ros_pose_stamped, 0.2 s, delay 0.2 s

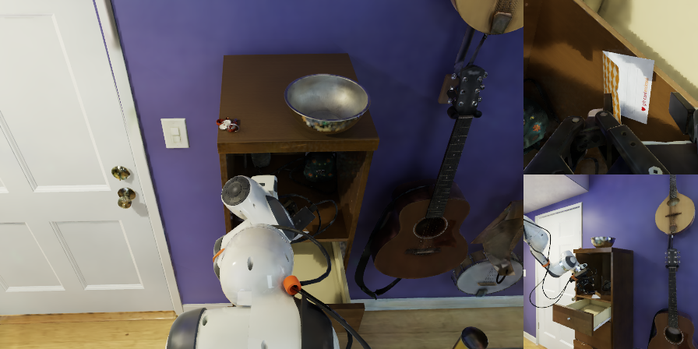R 581 -40 278, 44 -33 -84, -49 69 -53, 56. Camera -207 2 1199, 74 2 -68, 3 -100 0
pose: {position: {x: 0.5813, y: -0.0400, z: 0.2785}, orientation: {x: -0.312, y: 0.907, z: -0.236, w: 0.160}}
gripper: {position: 0.0564}

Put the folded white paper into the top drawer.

pose: {position: {x: 0.5998, y: -0.0417, z: 0.2768}, orientation: {x: -0.319, y: 0.897, z: -0.262, w: 0.158}}
gripper: {position: 0.0562}
